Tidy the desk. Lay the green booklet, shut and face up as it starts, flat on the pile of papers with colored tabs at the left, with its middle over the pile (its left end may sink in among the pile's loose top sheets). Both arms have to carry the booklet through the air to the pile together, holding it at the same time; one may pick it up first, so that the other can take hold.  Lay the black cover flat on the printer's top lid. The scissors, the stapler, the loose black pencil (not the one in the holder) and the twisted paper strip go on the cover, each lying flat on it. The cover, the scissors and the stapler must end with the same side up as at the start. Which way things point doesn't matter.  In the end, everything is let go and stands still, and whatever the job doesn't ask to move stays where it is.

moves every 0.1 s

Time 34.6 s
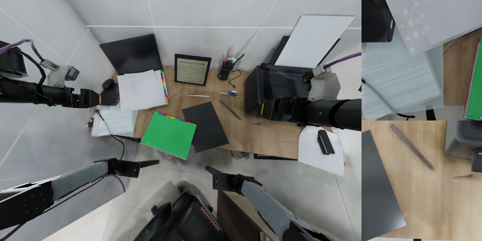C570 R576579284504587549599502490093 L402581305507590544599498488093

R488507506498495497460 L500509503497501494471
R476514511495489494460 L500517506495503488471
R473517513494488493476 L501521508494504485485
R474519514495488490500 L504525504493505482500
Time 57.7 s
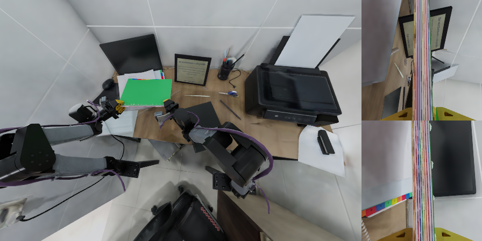C570 R469624325438512578503401517009 L409622325571514569503402517009

R488491503506495502492 L495486506507500502492
R490493501505495502492 L496489504506500502492
R492495498503495501492 L498493502504500501492
R494498497502496500492 L499496501
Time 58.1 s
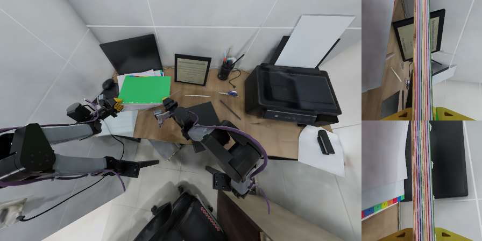C570 R467622327438507578504401512009 L408619326571512570504401513009

R494499496501496500492 L499497500
R495500495500496500492
R495501495500497500492
R495501495500497500492
R496501495500497500492
R497501496
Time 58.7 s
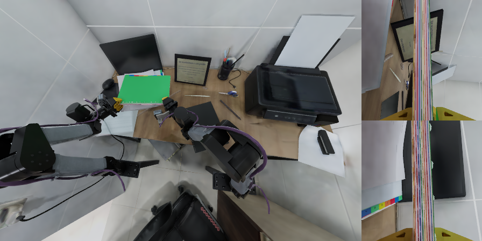C570 R467622327437506578504401511009 L408619326571511570505401512009

R497501497
R497501497
R498502497
R499502498
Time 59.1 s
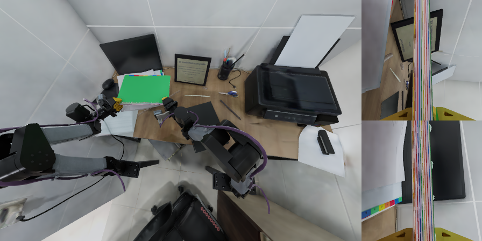C570 R467622327436506577504401511009 L408619326571511570505401511009

hold
hold
hold
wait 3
R500509503498499500492 L501506502499499501492
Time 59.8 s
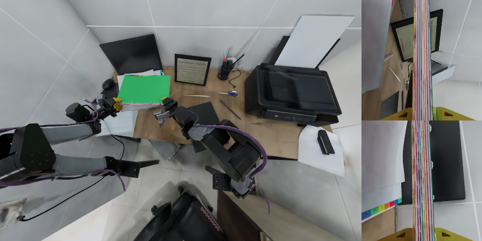C570 R467622327436506577504401511009 L408619326571511570505401511009

R500516507498498501492 L501512505
R499522510497498502492 L501518507498498502492
R498524512497497502492 L499519508497497502492
R498516509497498502492 L499512507498497502492
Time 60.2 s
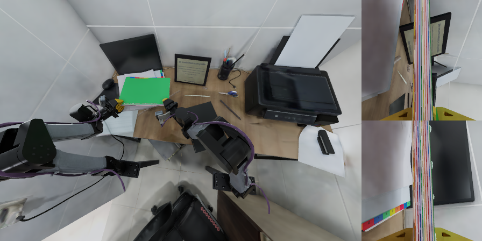C570 R466628329434506575506401513009 L407624327569514571506401513009

R499512509498498501492 L501508507499497502492
R500512508498498501492 L502508507498497501492
R500513509498499501492 L501509508498497501492
R500512508498499501492 L501509507498497501492
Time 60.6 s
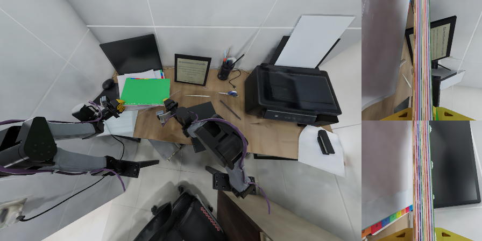C570 R466631330432505573507401514009 L407626328568516572508401514009

R500508506 L501506506
R500507506 L502504506
R500507507498500500492 L502505507
R500509508 L501506507499498501492
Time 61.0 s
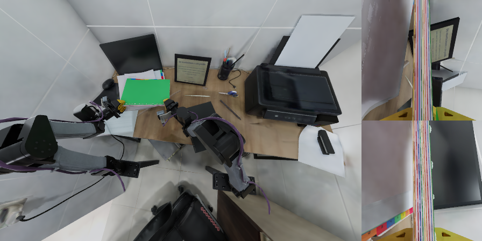C570 R466633331432505573508401514009 L407628328568516572508401515009

R500509508498500501492 L501506507
R500506506 L502503506
R501504505 L502502505
R501503504 L502501504
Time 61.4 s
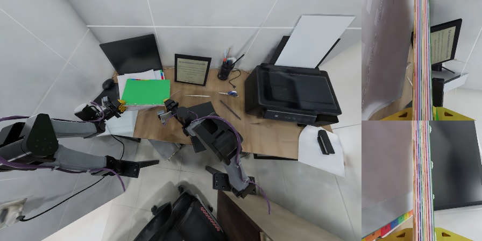C570 R466635332431505572508401515009 L407629329567517572509402515009

R501502504 L502501504
R501502504 L502501504
R501502504 L502501504
R501501503 L501500503
R501501503
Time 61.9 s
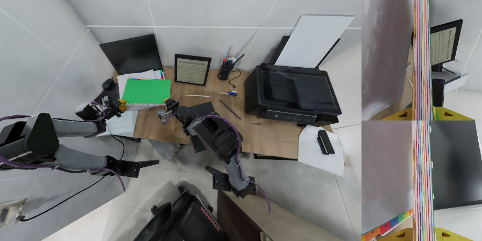C570 R466635333431505572508401515009 L407629330567517572509402515009

R501501502
R501501502
R501501502
R501501502
R501501502
R501501501
R501502501
R501502501
R501501501
R501502501
hold
L499500499500499500540
L498500498500499500540
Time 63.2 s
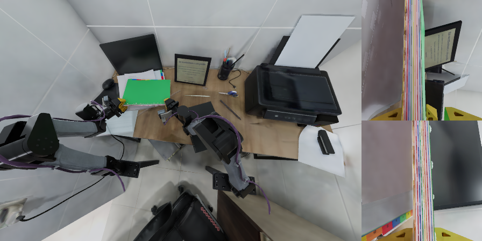C570 R466637333431508572507402517009 L407628330566517573509401515034

L493499492499499500529
R502491502503501502492 L488500486
R502490502503500502492 L482496477
R502490502504500502492 L477493469
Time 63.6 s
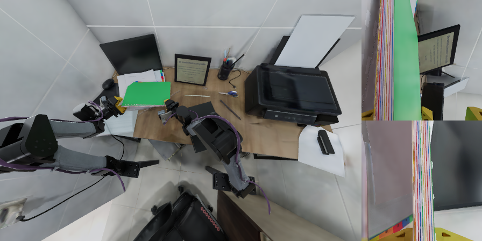C570 R466638333431510572507402519009 L403627329564517575510401514050

R502490502504500502492 L479488465498503499500
R502491502503500501492 L485485464497504498500
R502494501 L492479468497506497500
R501495500 L496474473497506496500
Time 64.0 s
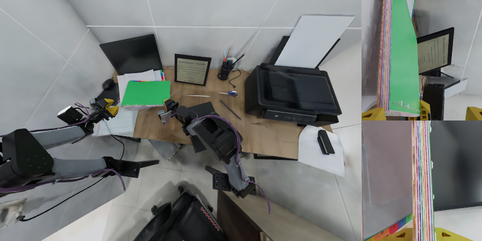C570 R466637333431508572507402518009 L396621323562518576513402513050

R501495500 L501482478496506495500
R500496499502500500492 L503485479495505494500
R500497499502500499492 L503487480494504493500
R500498499503500498492 L501483481495503494500
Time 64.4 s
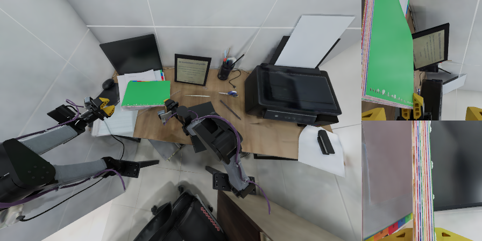C570 R466637333431508572505402517009 L395615321564519575513402514050

R502499499 L501483483497503495500
R502500499502500498492 L503486483497503494500
R502502498502500497492 L504489483497503493500
R502503498502500496492 L503488484497503494500
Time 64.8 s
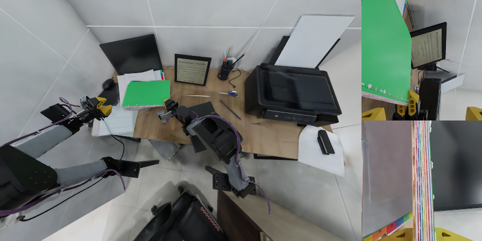C570 R466637333431508572503401514009 L394612319564520574513402515050

R502505497502500496492 L502485485499503495500
R503505497501500496492 L502485486499502495500
R503507497501500495492 L504490486499502494500
R504510496501500494492 L505492487499502494500
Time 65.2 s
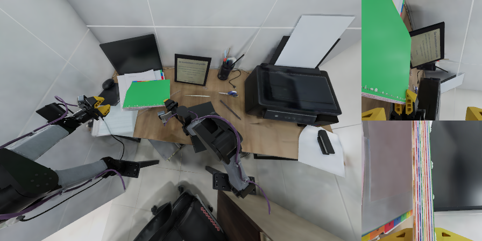C570 R466637333431508572499401511009 L394610319564520574514402515050

R503510496500500495492 L504494488499502494500
R504510496499501496492 L504494488498502494500
R503509497498501497492 L504494488498502494500
R503508497 L504494488498502494500
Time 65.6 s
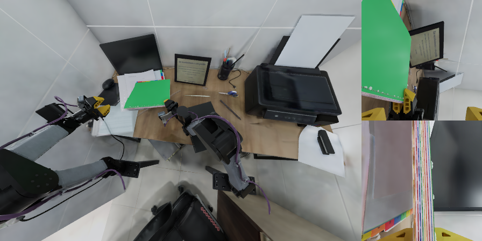C570 R466638333431509572496401510009 L394609318564520574513402515050

R503508497 L504495489499502495500
R503507497 L504498492499502496500
R503506497 L503500495498502497500
R502506497 L502502497498501498500
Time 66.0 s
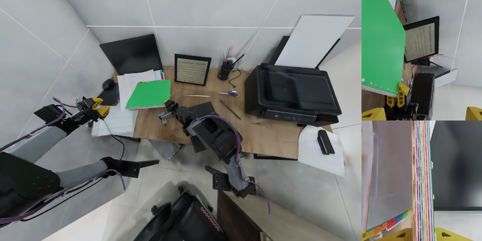C570 R466638332431509572496401510009 L395608316566518573510402515050

R502506498
R501505499
R501505499
R501505499
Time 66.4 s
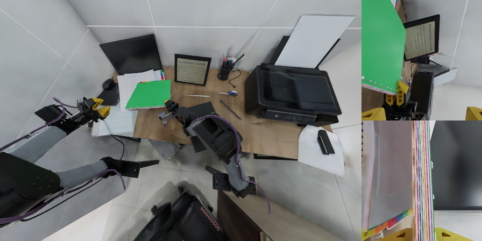C570 R467638332431509572496401509009 L395608315567518572509402516050

R501505499
R501505499
R501504499
R501504500
R501505500
R500505500
R500504500
R500504500
R500504500
R500504500
R500504500
R500504500
R500504500
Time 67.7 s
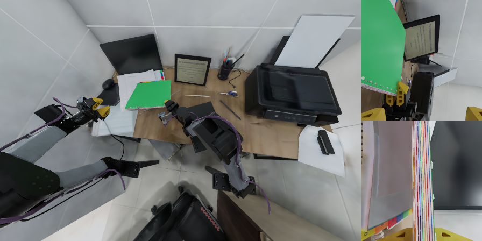C570 R467638332432510572496401510009 L395608315567518572509402516050

R500505500
R501504500
R500507501497500496540
R499509502494501493540
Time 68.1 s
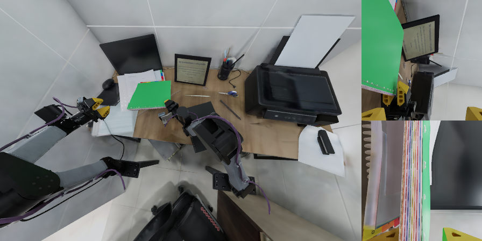C570 R467641332433516572493401515034 L395608315567518572509402516050

R497508503491501490529
R494495505493501490500
R493497505491501488500
R492499505490500487500
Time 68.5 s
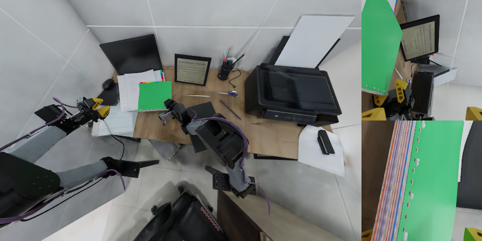C570 R468645332437531571483405527050 L395608315567518572509402516050

R495499501491500487500
R498499497492499488500
R505497488495499492500
R510495482498498495500
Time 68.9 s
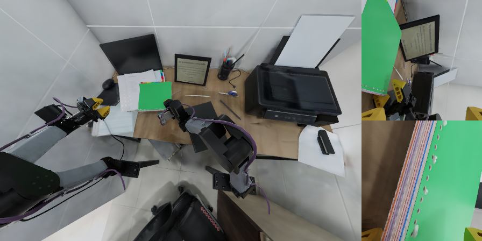C570 R469647330444549567471413539050 L395608316567518572509402516050

R516490477501499498500
R518485474502500500500
R517473474503504501500
R516461474503508501500
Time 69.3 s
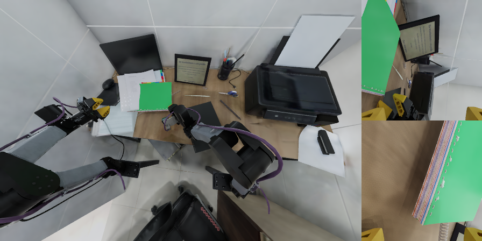C570 R477645320449554567468416543050 L395608316567518572509402516050

R512455474500512503500
R511457473497516503500
R508474470490517503500
R506492466484517501500
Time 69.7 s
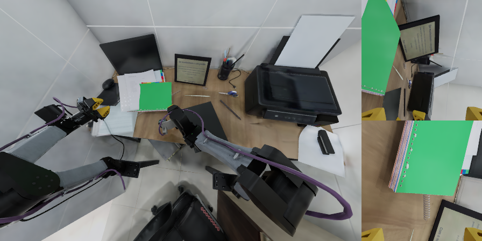C570 R479630311455553572474415547050 L395608316567518572509402516050

R506507461479518500500
R504510459478518499500
R504504459480520500500
R505498460483521501500
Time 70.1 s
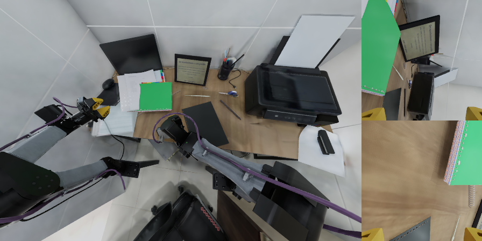C570 R481634294470572563480431569050 L395608316567518572509402516050

R505496472488518501500
R509498473490518500500
R511499471491519498500
R509497473493517499500
